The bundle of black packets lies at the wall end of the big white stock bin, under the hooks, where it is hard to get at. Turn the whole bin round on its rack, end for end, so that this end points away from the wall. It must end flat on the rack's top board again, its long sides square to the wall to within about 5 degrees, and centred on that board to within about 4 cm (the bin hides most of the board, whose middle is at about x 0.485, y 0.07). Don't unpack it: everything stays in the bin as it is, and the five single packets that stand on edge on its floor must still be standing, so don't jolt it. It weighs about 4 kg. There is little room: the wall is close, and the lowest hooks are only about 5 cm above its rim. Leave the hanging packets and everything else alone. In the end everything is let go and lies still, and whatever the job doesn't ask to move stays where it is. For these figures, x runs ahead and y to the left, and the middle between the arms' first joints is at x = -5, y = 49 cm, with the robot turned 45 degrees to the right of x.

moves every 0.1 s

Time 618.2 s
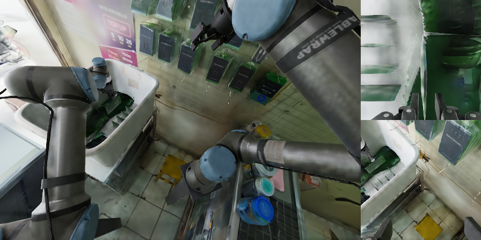C553 R532563381480588543592502540087 L401715441500600500409500542024

L501506499
L501506499499498500500
L501505499
L501504499
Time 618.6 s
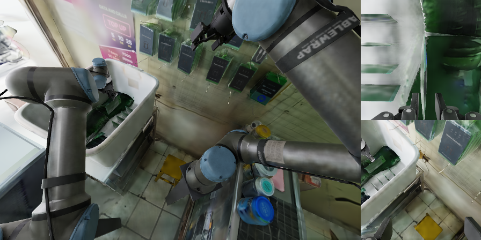C553 R532563381480588543592502540087 L401716441500600500408500540024

L501503499
L501503499
L501503499
L501502499
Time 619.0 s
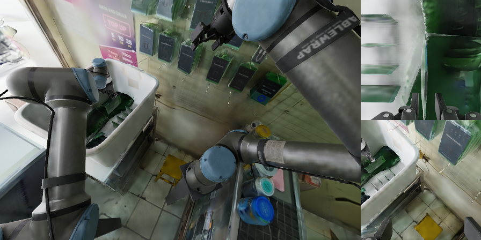C553 R532563381480588543592502540087 L401717441500600499408500540024

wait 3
L500503500
L500506500
L500509500
L500508500
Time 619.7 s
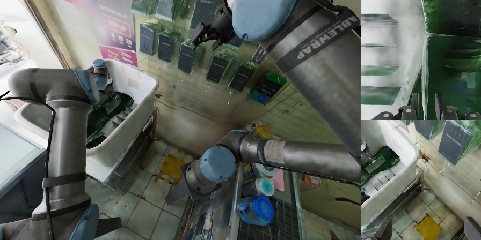C553 R532563381480588543592502540087 L401719441500600499408500540024

L500508500
L500507500
L500507500
L500506501
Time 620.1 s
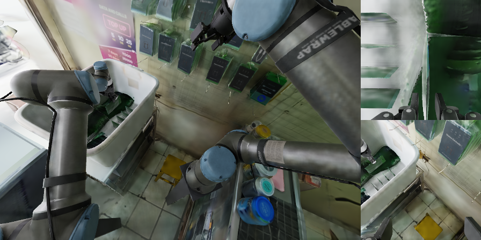C553 R532563381480588543592502540087 L401722440500600499408500540024

L500505501
L500504501
L500504500
L500504500
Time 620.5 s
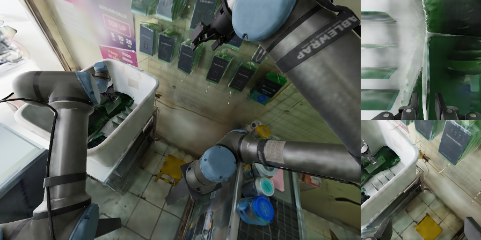C553 R532563381480588543592502540087 L402723440500600499408500540024

L500503500
L500503500
L500503501
L500503501
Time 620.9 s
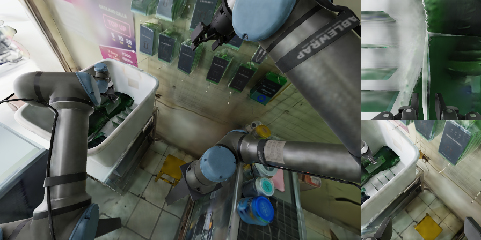C553 R532563381480588543592502540087 L402725440500600499408500540024

L500502501
L500503500
L500503500
L500503500
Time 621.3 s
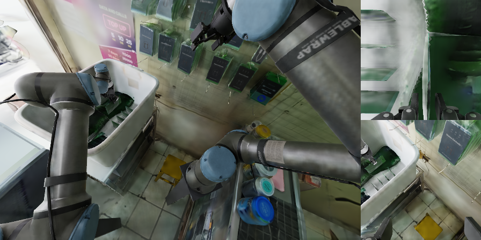C553 R532563381480588543592502540087 L402726440500600499408500540024

hold
L500502500
L500501501
L500502501
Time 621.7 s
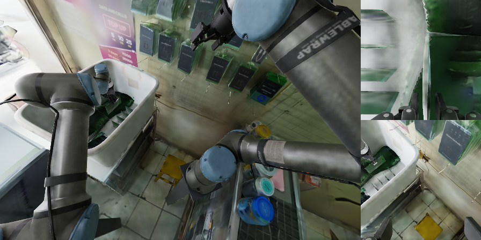C553 R532563381480588543592502540087 L402726440500600499408500540024

L500502500
L500502500
L500501500501500500491
L500501500500500500491
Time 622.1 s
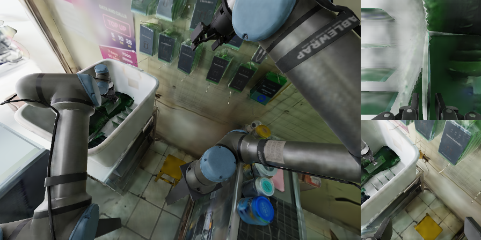C553 R532563381480588543592502540087 L402727440500600499408500540019

L500500499500500500492
L500498501
hold
hold
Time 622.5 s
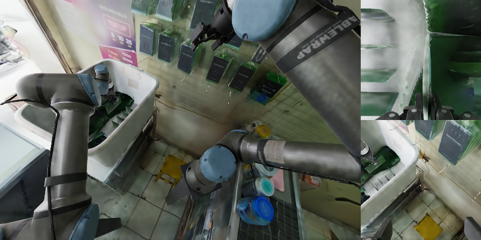C553 R532563381480588543592502540087 L402727440500600499408500540014

hold
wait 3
L500499500500500500485
L500499500500500500485
L500499500500500500486
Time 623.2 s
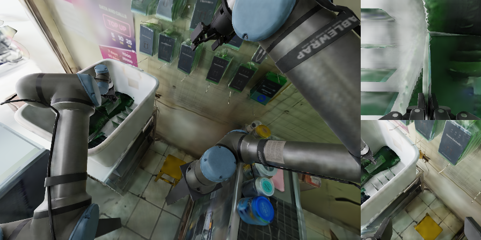C553 R532563381480588543592502540087 L402727440500600499408500540009

L500499500500500500492
L500500500500500500492
L500500500500500500492
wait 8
L500499500
L500498500
L500492500
L500486500
L500487500
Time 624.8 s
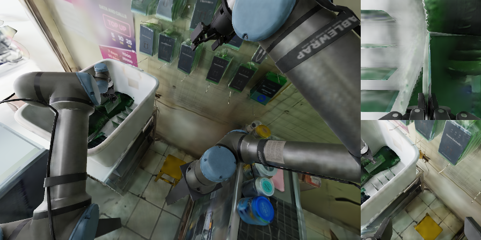C553 R532563381480588543592502540087 L402724440500600499408500540009

L501487500
L502486500
L502483500
L501487500
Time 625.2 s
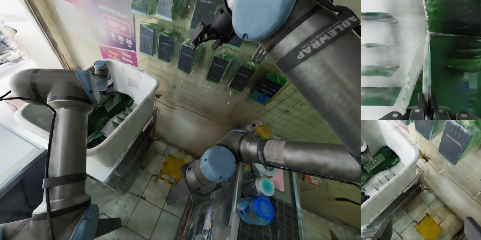C553 R532563381480588543592502540087 L402719440500600499408500540009

L503487500
L505486500
L506483500
L504487500
